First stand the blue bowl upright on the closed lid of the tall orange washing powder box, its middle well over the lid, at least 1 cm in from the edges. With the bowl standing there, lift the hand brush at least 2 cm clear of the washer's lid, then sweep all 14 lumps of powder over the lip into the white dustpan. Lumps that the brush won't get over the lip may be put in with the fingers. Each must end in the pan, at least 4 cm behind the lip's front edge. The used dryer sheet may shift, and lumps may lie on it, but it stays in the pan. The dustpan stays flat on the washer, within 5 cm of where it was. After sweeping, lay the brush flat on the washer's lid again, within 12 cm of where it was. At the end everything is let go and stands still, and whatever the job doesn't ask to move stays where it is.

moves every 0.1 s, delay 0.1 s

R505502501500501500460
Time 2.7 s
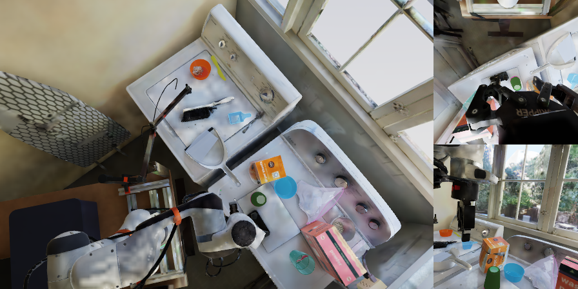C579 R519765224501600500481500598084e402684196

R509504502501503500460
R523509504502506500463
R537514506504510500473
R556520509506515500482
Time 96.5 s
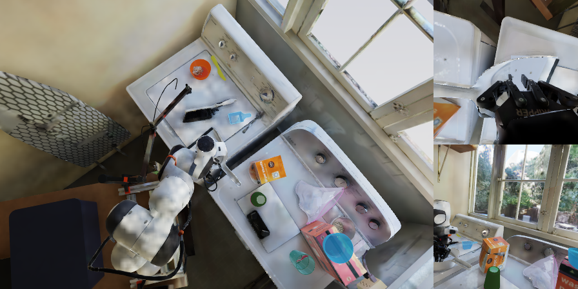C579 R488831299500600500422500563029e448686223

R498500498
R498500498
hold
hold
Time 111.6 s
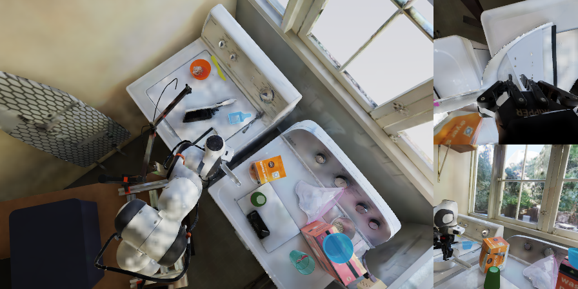C579 R497827302499600502458497591028e450686222

R509442469497511499500
R515457451497519499500
R519473440497524499500
R520489431497528500500
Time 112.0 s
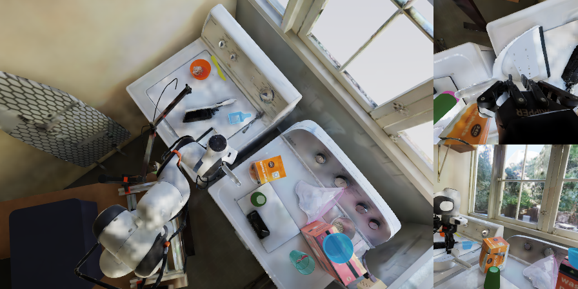C579 R501813297500600503470497595028e439683218

R519498428497531500500
R518501429497532501500
R518500432498533500500
R518499434498533500500
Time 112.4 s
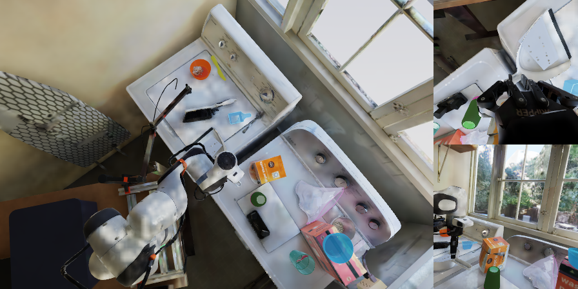C579 R510812277500600502504498600028e433681215

R518499435498533500500
R517499435498533500500
R517499436499533500500
R516505438499532500500
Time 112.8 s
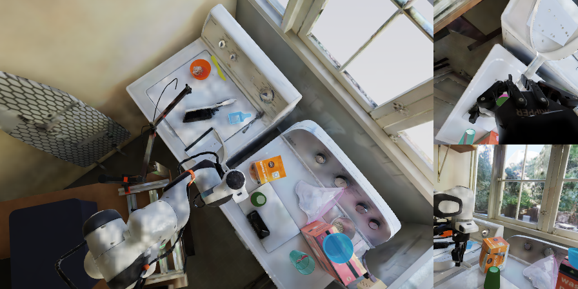C579 R517812262500600501532499595028e431681213

R516510440499531500500
R511526454499524500500
R507539467499518500500
R501551481499510501500
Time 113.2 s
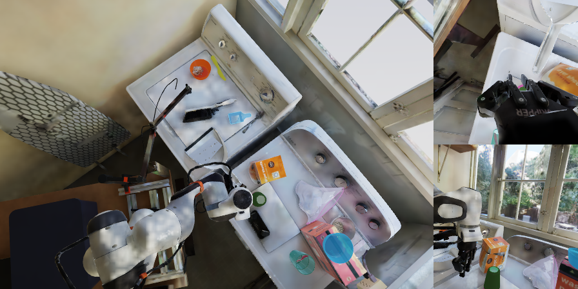C579 R524816245501600501559498580028e434681211

R499558490499505501500
R498550496499503501500
R498541498
R499525499
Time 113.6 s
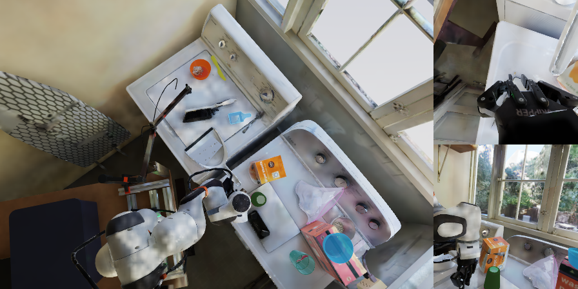C579 R524830243501600500563499578028e445682211

R499514498
R500506498
R501503497
R501502497
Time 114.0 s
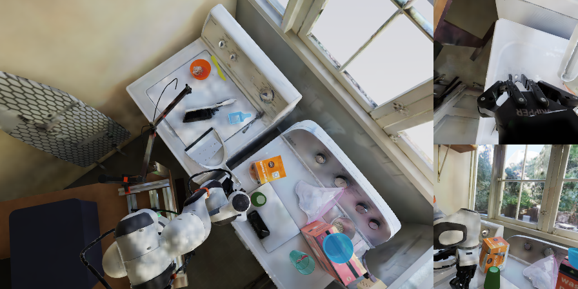C579 R523833243500600501563499578028e449684210

R500502497
R500502498
R500502499
R499502500
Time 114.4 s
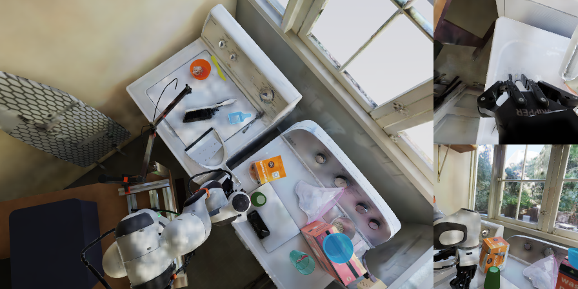C579 R524833242501600500563500577028e449684210

hold
hold
hold
hold
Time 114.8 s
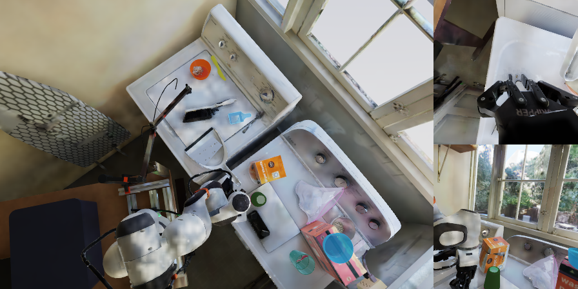C579 R523833243500600500563500577028e450684210

hold
R501500502
R503501503
R504502505
R505502507
R504504506
R503506505
